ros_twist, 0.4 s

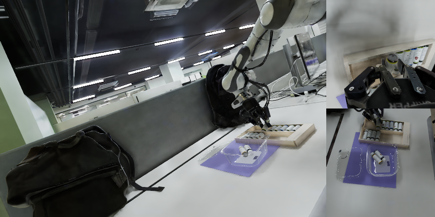R 563 -277 30, -41 20 -89, -90 6 43, 29. Camera 70 572 362, 85 -52 -5, -50 -79 -37

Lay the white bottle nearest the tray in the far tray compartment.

twist: {linear: {x: 0.003, y: -0.010, z: 0.022}, angular: {x: -0.59, y: 0.02, z: 0.11}}
gripper: {position: 0.029}
